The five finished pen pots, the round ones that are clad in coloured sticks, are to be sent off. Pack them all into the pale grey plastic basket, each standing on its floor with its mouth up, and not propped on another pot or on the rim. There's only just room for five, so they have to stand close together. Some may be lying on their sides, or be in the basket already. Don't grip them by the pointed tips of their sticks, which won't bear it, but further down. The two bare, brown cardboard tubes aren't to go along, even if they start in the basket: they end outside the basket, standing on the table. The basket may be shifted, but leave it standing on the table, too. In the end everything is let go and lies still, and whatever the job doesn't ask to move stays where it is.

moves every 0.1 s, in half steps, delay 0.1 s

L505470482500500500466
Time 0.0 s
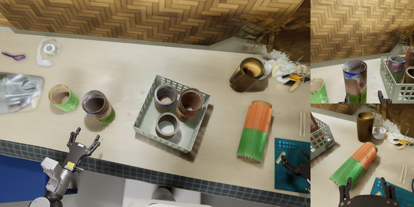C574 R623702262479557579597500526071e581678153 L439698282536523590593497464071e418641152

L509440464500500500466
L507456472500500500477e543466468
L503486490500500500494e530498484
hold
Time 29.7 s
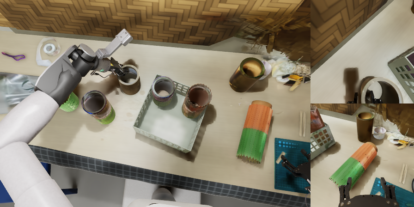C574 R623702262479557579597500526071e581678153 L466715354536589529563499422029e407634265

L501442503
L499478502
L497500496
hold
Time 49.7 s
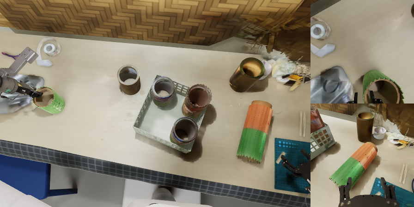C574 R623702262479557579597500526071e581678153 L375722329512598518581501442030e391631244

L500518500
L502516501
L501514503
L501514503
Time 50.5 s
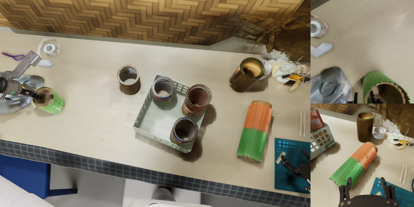C574 R623702262479557579597500526071e581678153 L375727329512598518581501442030e392633246

hold
hold
L501500503500500500471
L501500503500500500471
L502500501500500500483
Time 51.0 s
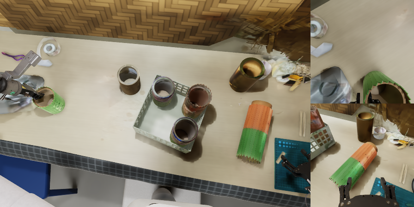C574 R623702262479557579597500526071e581678153 L375727329512598518581501442006e392633246

L502500501500500500495
L502500501500500500495
L500500500500500500495
L500494500
L500486500
L500468500
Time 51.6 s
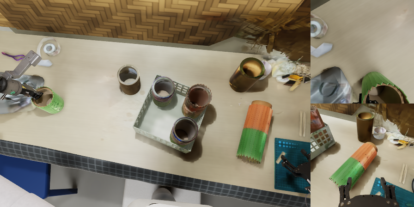C574 R623702262479557579597500526071e581678153 L375726329512598518581501442006e391632245

L497456501
L499420502
L499392502
L501374507
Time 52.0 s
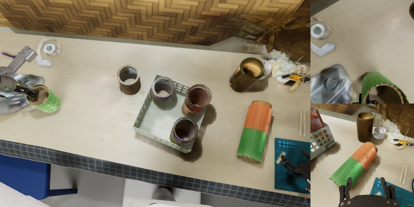C574 R623702262479557579597500526071e581678153 L374712328511598516581500442006e390628243

L503374508
L503404508
L501434507
L499468502
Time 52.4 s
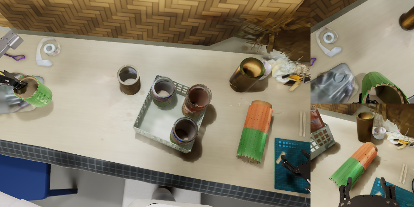C574 R623702262479557579597500526071e581678153 L375694329512598517581501441006e388623240

L499488502
hold
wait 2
L521498511500506500495e503498508
L583494535501522498495e510496525
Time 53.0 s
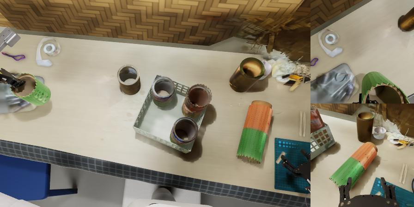C574 R623702262479557579597500526071e581678153 L375692330512598517581501441006e389623241

L675486561504546497495e523492547
L757480567505566498495e536488567
L811478544505580498495e549484581
L700488516503552499495e534488553
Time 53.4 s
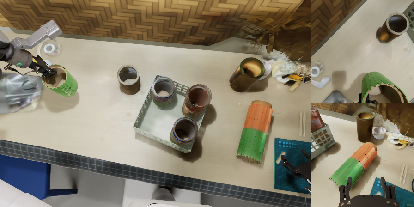C574 R623702262479557579597500526071e581678153 L421689341520597514551502414006e394621250

L708490483502556501495e540486554
L760490445501574503495e556482566
L712490448500560500495e547484553
L678494426499554502495e546484546
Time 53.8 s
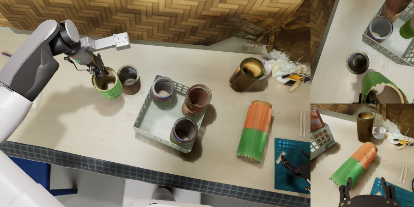C574 R623702262479557579597500526071e581678153 L464687333524597504512502401006e404618262

L691500392500564504495e558482549
L710502353498576504495e569478555
L637504374498556504495e553482538
L574504419499534502495e534490522
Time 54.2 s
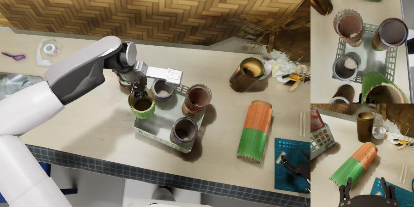C574 R623702262479557579597500526071e581678153 L497688310521598494470500404006e413615270

L530502468500514500495e513496509
L507500495
hold
hold
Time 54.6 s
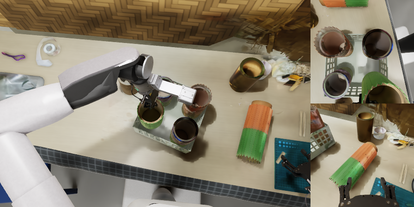C574 R623702262479557579597500526071e581678153 L501688306521598493465500406006e416615272

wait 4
L503522499
L505546498
L501568494
L496574494e506516505
L494558495e504506504
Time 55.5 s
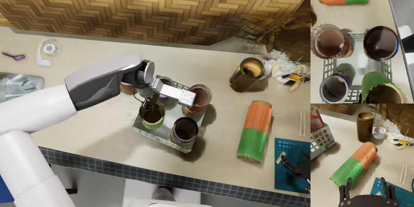C574 R623702262479557579597500526071e581678153 L502699306521597493465501406006e417618273

L491556496
L495566497
L495560493
L494558495
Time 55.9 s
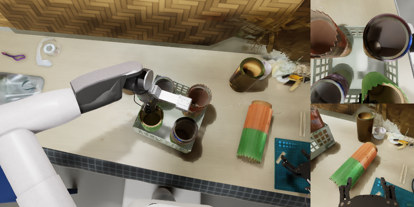C574 R623702262479557579597500526071e581678153 L500710305521598493465501406006e418621274

L496566498
L494558495
L493544492
L493536496
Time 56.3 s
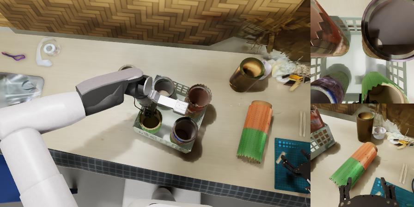C574 R623702262479557579597500526071e581678153 L500720305521598493465501406006e419626274

L490532493
L490524493
L493516496
L492512498
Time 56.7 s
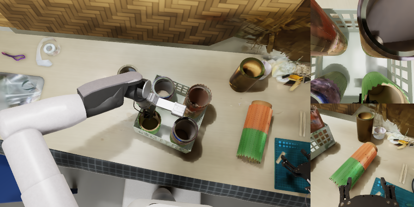C574 R623702262479557579597500526071e581678153 L499725305521598493464501407006e419628274

L495508497498500499525
L495506497498500499525
L495504497499500502520
L496502498499500502505
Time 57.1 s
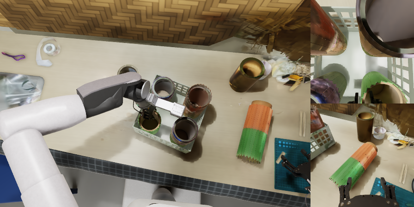C574 R623702262479557579597500526071e581678153 L498726304521597493464501407029e418629274

hold
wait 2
L498482499
L498462499
L502422501
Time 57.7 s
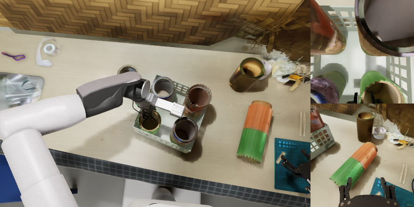C574 R623702262479557579597500526071e581678153 L498723304520598492464500407030e418626274

L502394501
L504426506
L502472505
hold
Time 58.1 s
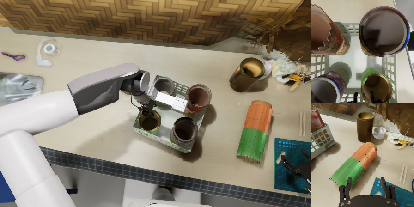C574 R623702262479557579597500526071e581678153 L498710305521598492464500407030e415621272

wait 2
L481488515496490498500e488496492
L438454556488466492500e462486472
L386408606484438479500e433476446
L350362630484424465500e417472425
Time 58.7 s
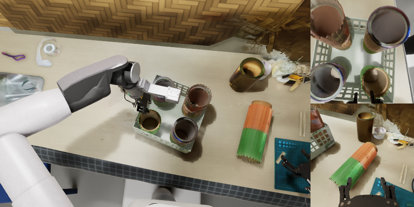C574 R623702262479557579597500526071e581678153 L487701313530595489485493401030e409619267

L336338621488424453500e418478414
L351346595495436453500e435488420
L394394559501460467500e458496445
L452452525503484486500e483498476
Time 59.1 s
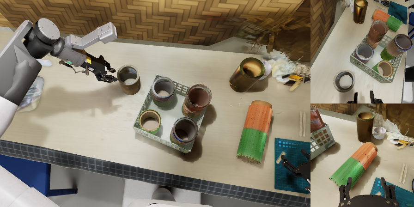C574 R623702262479557579597500526071e581678153 L460673331559581501524484404030e397616254

L488488505
hold
hold
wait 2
R491506496504498493466
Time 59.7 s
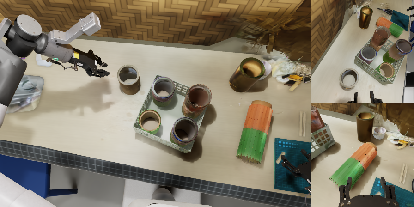C574 R623702262479557579597500526071e580677152 L458671332560580503525484404030e396615252

R483512489506498487466
R476516486506498487477e468470461
R476514486506498487494e475460456
R472520479503496486500
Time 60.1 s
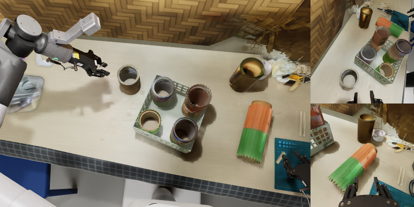C574 R620704260483555582595489527037e575675149 L458671332560580503525484404030e396615252

R474520480505496485500
R477518484508496484500
R479514487506498487500e476470472
R479514489506498487500e481464470
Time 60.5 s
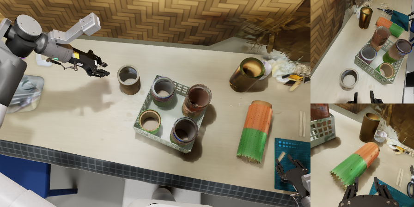C574 R616706257487552585593476528037e568671144 L458671332560580503525484404030e396615252

R475518483505496485500
R475518483506496483500
R481512488505498489500
R482512491505498489500e494464477
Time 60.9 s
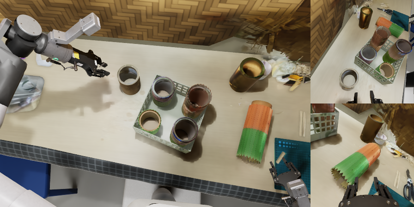C574 R612709255490549586589465530037e563666140 L458671332560580503525484404030e396615252

R480514490509496482500e496456473
R471522483507494481500
R475522483509496482500
R478518487510498480500e488470485
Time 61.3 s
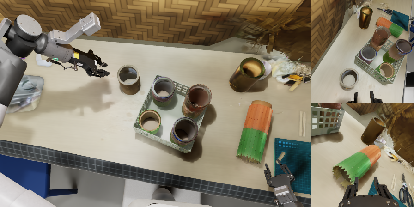C574 R608712253494544590581450530037e560660137 L458671332560580503525484404030e396615252

R481516488508498484500e505464480
R474522485506494483500
R478520487509494478500
R484514492508498484500e498488495
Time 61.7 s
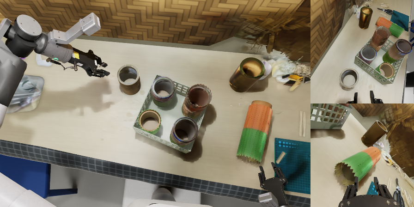C574 R604715251498538592571436529037e557657135 L458671332560580503525484404030e396615252

R487512496511498483500e508486493
R479520492509494478500
R486516493507496486500
R490510497509498487500e505498498
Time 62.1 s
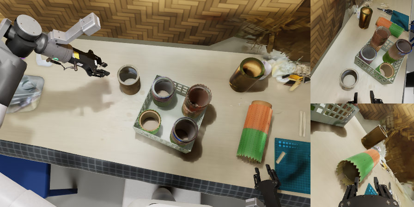C574 R601718250500532595562425526037e555656135 L458671332560580503525484404030e396615252

R490512497511496479500e511498496
R485514495508494484500
R488512496510496485500
R491510500510498480500e511504501
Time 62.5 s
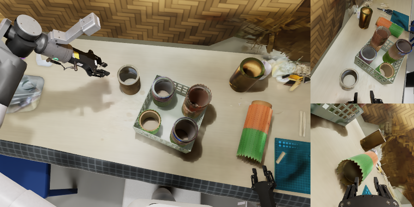C574 R598719249500525597549416522037e556657136 L458671332560580503525484404030e396615252

R493510501508498484500e527496496
R487512498508494484500
R492512498509496482500
R495510502509498482500e532502498
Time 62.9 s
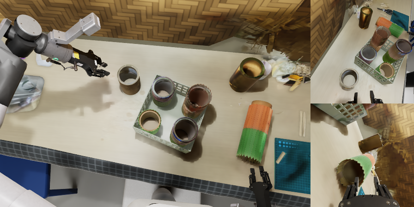C574 R597721249501519598536408517037e558658136 L458671332560580503525484404030e396615252

R496506503505498489500e549490491
R491510500503494490500
R495510502506496487500
R496510503508496484500e532506503
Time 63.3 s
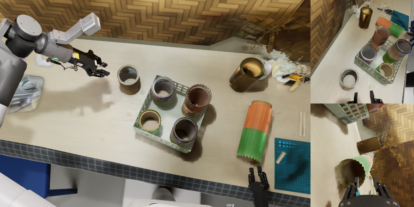C574 R596723249501514599527405513037e564658136 L458671332560580503525484404030e396615252

R498506504506498487500e539500502
R494508504506494487500
R496508503508494484500
R500508504508496484500
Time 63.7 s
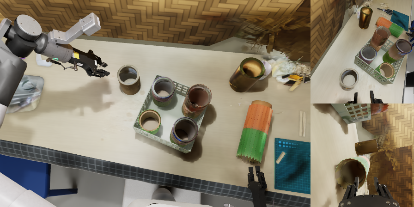C574 R596724250500508600516402508037e568660137 L458671332560580503525484404030e396615252

R500506504506498487500
R499506506506498487500e523508507
R501504507507498486500e527508509
R498506508507494486500
